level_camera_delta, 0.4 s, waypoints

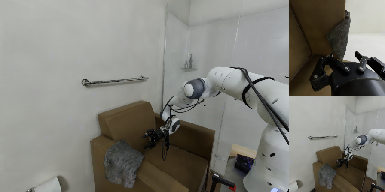R 4 504 747, -81 14 -57, -12 -99 -7, 88. Camera 424, 0 21 98, 100 -2 0

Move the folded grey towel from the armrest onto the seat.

R423507530500500500500
